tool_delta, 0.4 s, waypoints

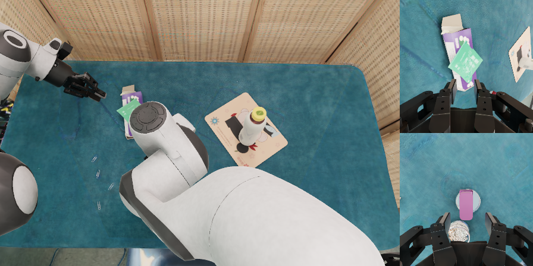R -97 729 188, 0 100 0, 70 0 -71, 52. L -343 703 407, 61 78 -13, 78 -62 -2, 28. Camera 842, -1 93 36, 100 1 0

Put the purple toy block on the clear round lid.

R500498501 L501498501500500500499
